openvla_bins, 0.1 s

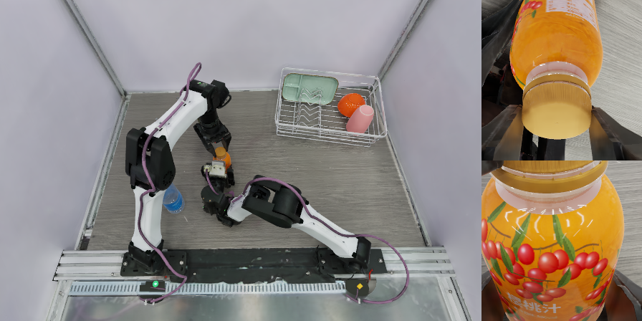R -70 18 950, 13 -86 50, 99 9 -9, 57. L -76 -38 877, 4 49 87, 86 -47 22, 39. Camera 852, -2 -50 -87

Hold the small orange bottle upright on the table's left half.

128 128 128 128 128 128 125 128 128 128 128 135 142 84
